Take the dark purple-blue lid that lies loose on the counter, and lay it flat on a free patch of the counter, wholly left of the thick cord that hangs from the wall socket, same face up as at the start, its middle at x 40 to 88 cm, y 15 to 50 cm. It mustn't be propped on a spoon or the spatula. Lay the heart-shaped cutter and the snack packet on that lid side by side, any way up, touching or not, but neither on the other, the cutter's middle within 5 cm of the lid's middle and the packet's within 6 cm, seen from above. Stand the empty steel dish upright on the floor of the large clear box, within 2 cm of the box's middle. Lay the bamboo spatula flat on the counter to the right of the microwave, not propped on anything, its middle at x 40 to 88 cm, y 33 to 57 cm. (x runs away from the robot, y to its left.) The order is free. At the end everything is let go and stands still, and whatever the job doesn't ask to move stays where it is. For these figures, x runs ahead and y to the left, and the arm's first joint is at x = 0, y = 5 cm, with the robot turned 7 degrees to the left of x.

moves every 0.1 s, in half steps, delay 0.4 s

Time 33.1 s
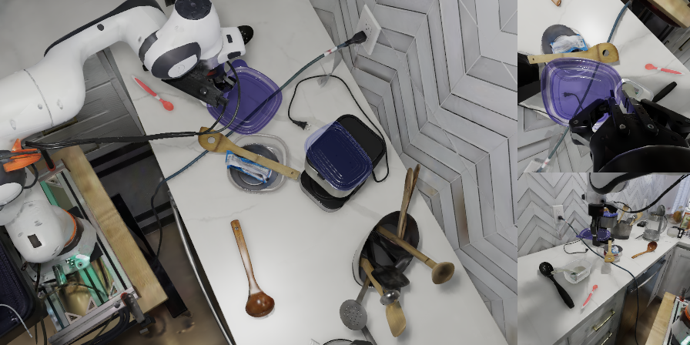C572 R471792398503600500413503549020e372714327

R528520597499504508490
R529522605499504508490
R528520587499504508490
R532528588499504506490
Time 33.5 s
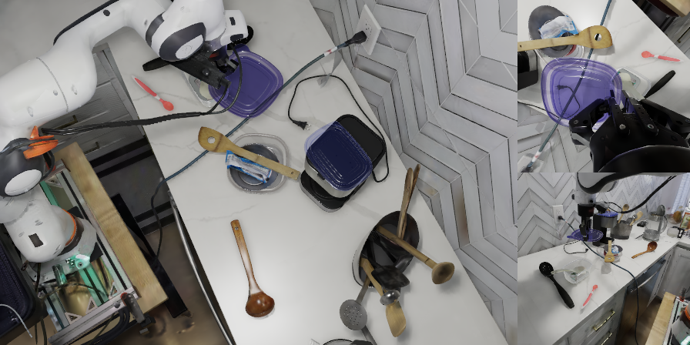C572 R472792410502600501414502551020e378716332

R537536589497504507490
R538540597497504507490
R531538582497502507490
R535552577499504506490
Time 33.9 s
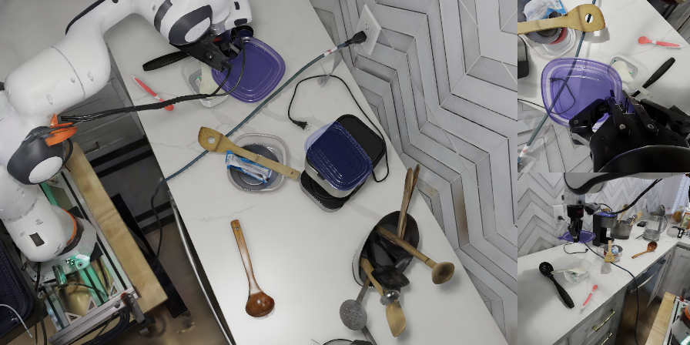C572 R474794422502600501415500553020e385720339

R536566571499504506490
R538576573499504506490
R534566559499504506490
R530578550501504506490
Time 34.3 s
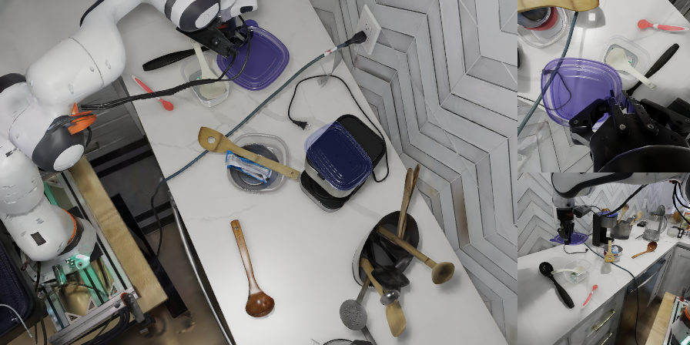C572 R477797432502600501416501555020e391725346

R528588538
R529602530501504504490
R524586524
R519592517500504502490
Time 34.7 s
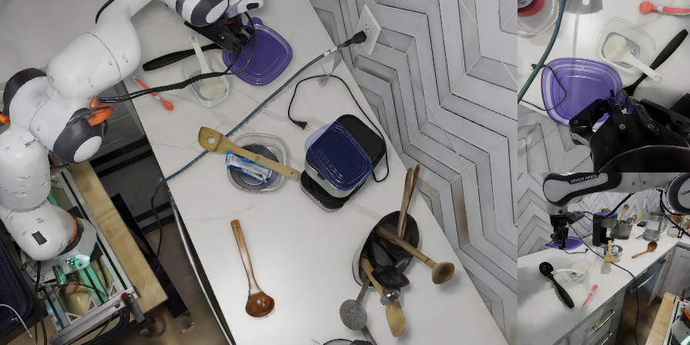C572 R480805440500600500417500556020e397731352

R514592512
R509592509502504502490
R507578503
R504572501
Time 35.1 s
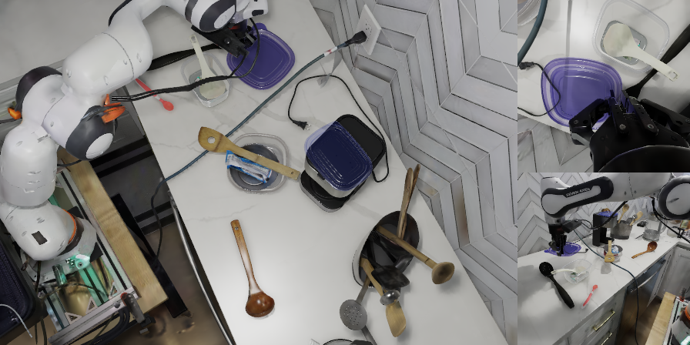C572 R483816442499600500419500558020e401735355

R506562499
R506558499
R506554499500504502490
R506548499
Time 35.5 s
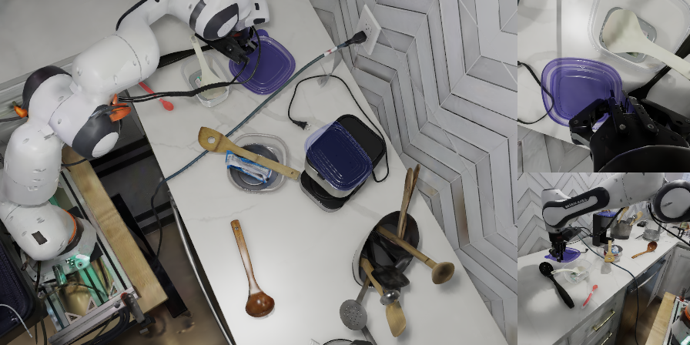C572 R484826444500600500419499559020e403737356

R506546499
R506544499
R506544499
R506546499
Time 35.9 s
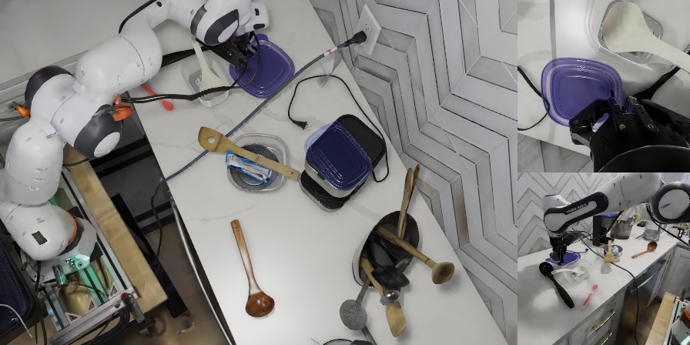C572 R484831443500600501420499560020e403738357

R506540499
R506534501
R506528501
R506526501
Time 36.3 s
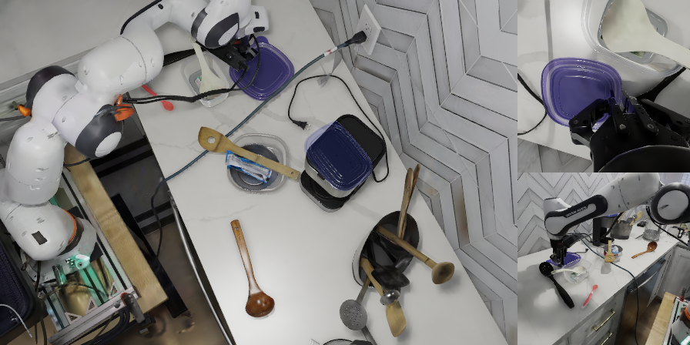C572 R484834443500600501420499560020e404739357

R506526501
R506526501
R506524501
R504516501
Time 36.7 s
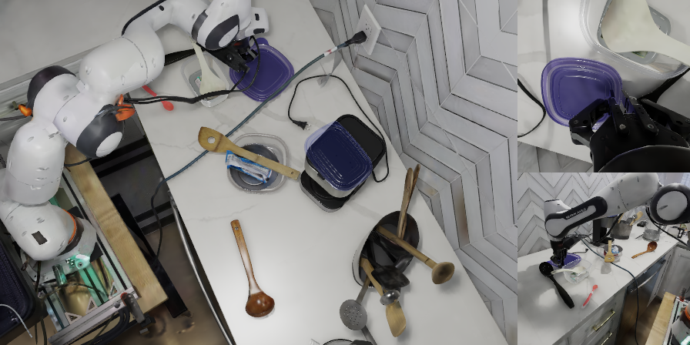C572 R484835443500600501420499560020e404739357

R502508502
hold
hold
hold
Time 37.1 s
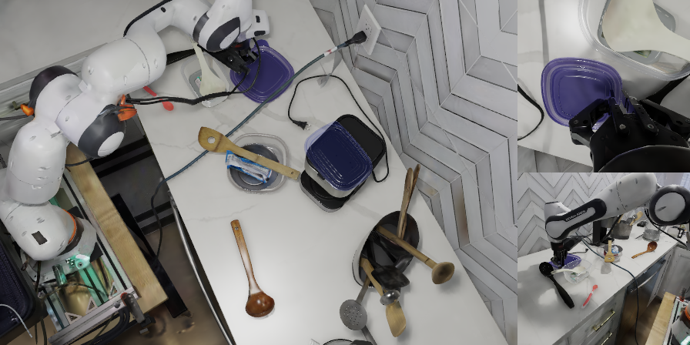C572 R484838443499600500420499561020e405740358

R500498502500500502515
R500498502500500502515
R500498502500500502515
R500498502500500502507
hold
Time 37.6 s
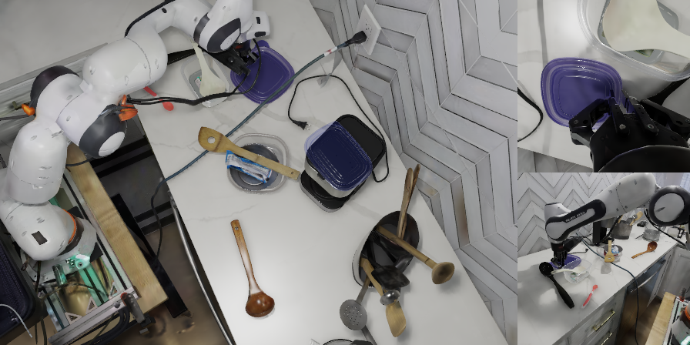C572 R484839443499600500420499561020e405740358

R496498501
R496498501
R494498501
R496498501
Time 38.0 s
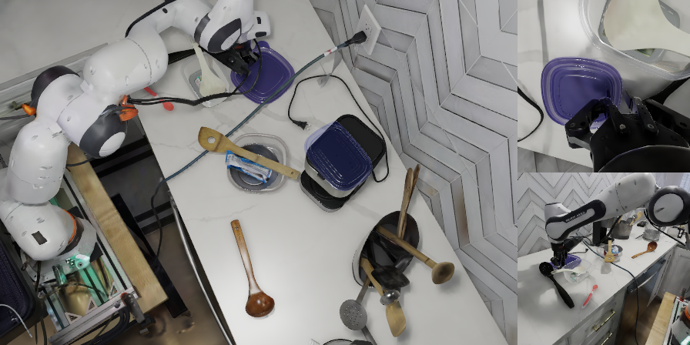C572 R485839443499600501421499561035e405741358

R496498501
hold
R498476498
R499454496500502500500
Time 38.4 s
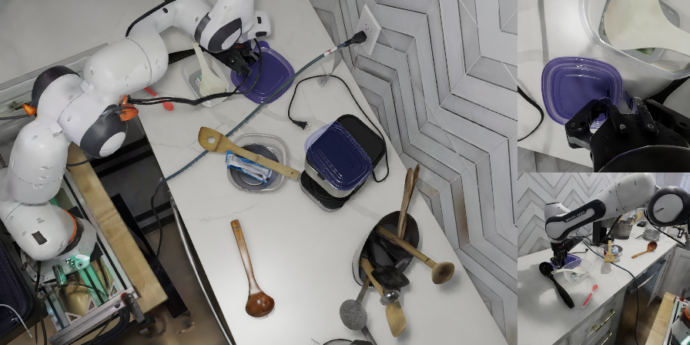C572 R485838443499600500421499561035e405741358

R503422471501516494512
R507400444502530489512
R510392411504544485510
R510392385503550483500
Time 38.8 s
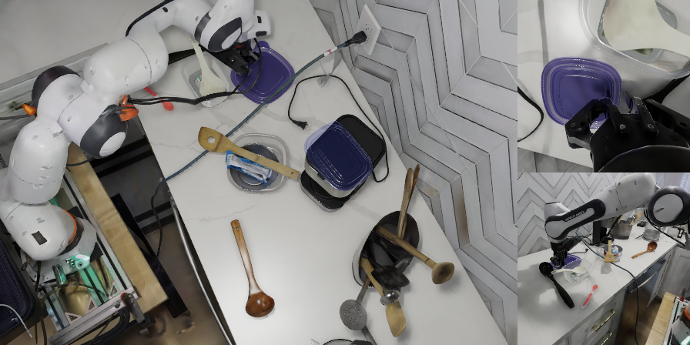C572 R485837443498600500421499561035e405740358

R504412376501548484500
R501432378501544484500
R501450392501538484500
R503462396503538483500
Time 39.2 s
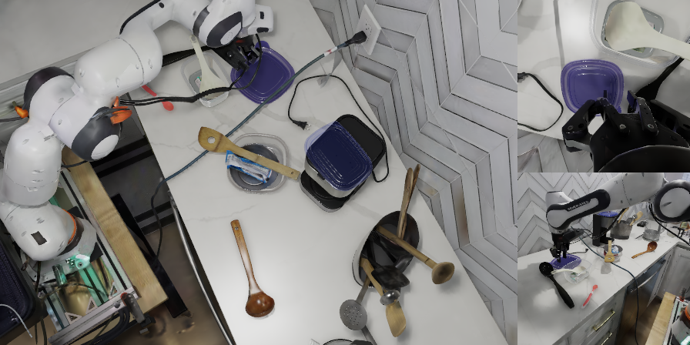C572 R488825439503600502430500571047e402736354

R509466395503538481500
R512470397501536482500
R515472392501536482500
R517472390501536482500
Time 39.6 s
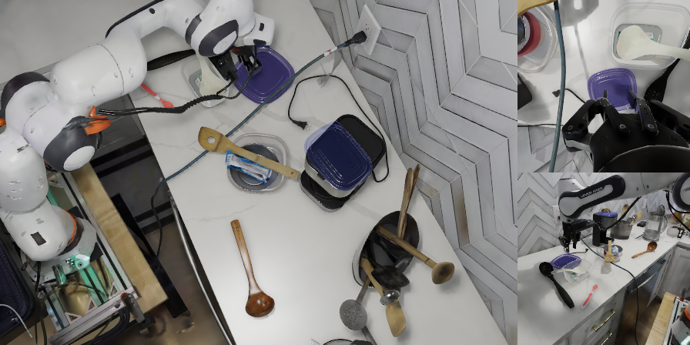C572 R491813425508600502446503584047e395727346

R515476394501534482500
R517480394501534482500
R517484394501534480500
R518486398501534482500
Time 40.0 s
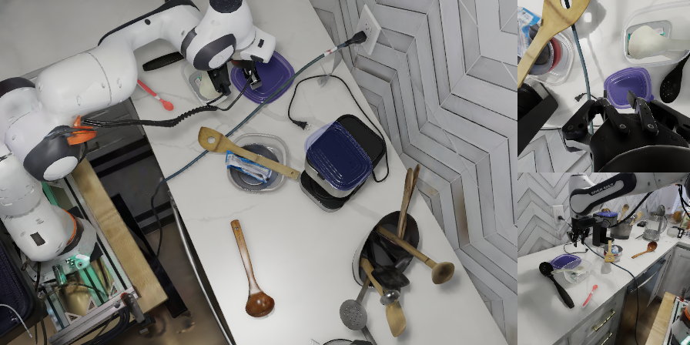C572 R494809412514599501463504593047e390723340

R518492396501534482500
R519494394503534481500
R518496398503534481500
R518502398503534481500
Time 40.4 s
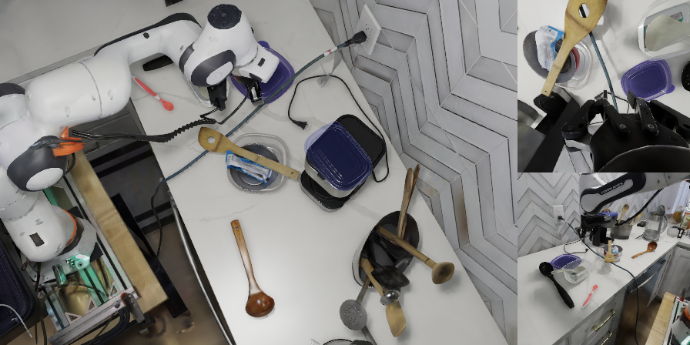C572 R499806399520598499479505598047e387720335

R520506398501534482500
R519508404501532482500
R519512404501534482500
R519516406503534481500
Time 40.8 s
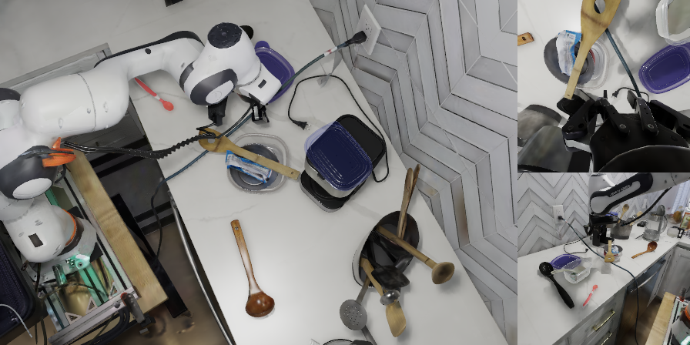C572 R504805385525597496497505600047e384718332

R518518412503532483500
R508512436502520486500
R506512446502518488500
R505510455502516488500
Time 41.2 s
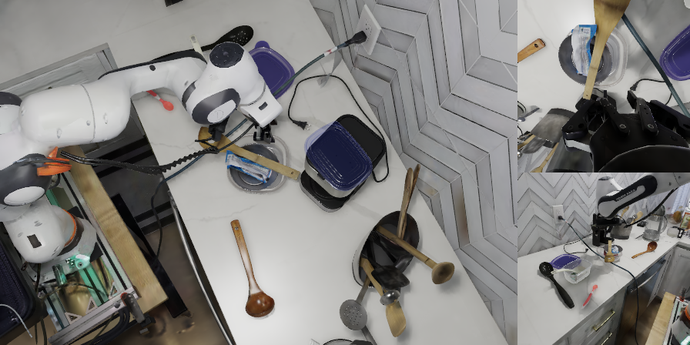C572 R508807372529595491515505599047e384717329

R505512457502516488500
R505512457500514488500
R504512463500510490500
R500508474500506490500
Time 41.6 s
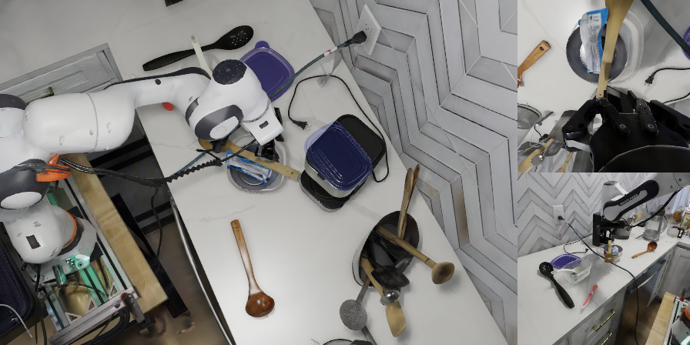C572 R512810362532594488528503596047e384717328

R500508478501504492500
R501508480501504492500
R502510477501506492500
R504510477498506490500
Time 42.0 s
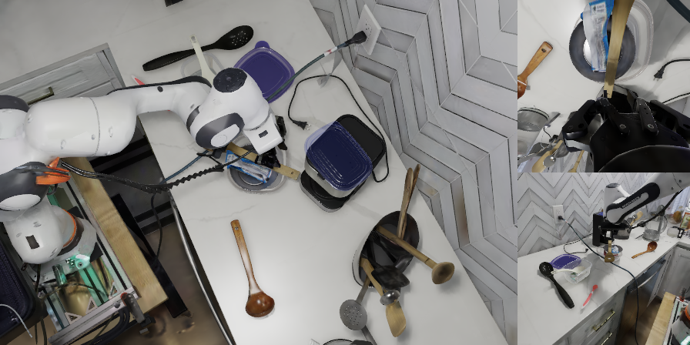C572 R513811357533593486535501594047e384717327

R504512477498506490500
R503510483499504492500
R500508488499502494500
R498504490499500494500
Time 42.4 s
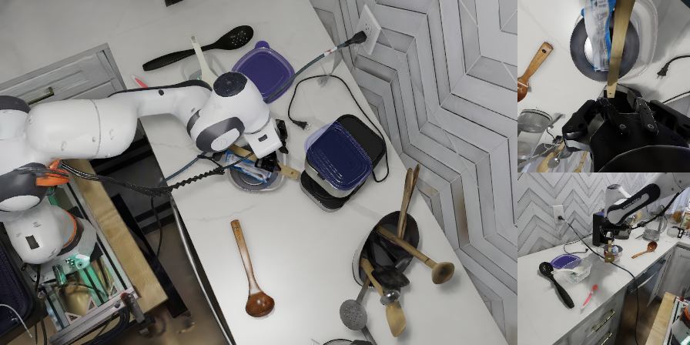C572 R514812355534593486538500593047e385717327

R499502492499498494500
R499502492499498494500
R499502492499498494500
R497502492
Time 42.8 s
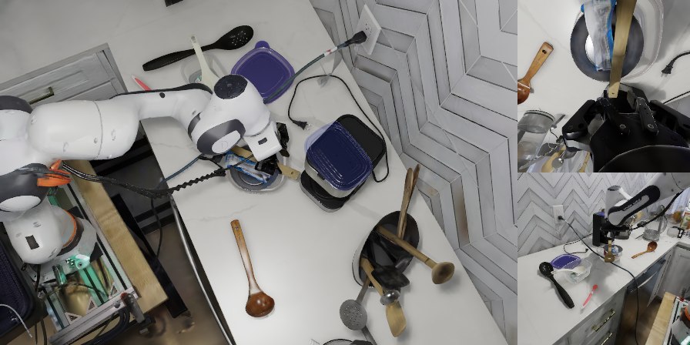C572 R514813354534593484540501592047e385717327

R495502495
R493498497
R494494499
R494492501
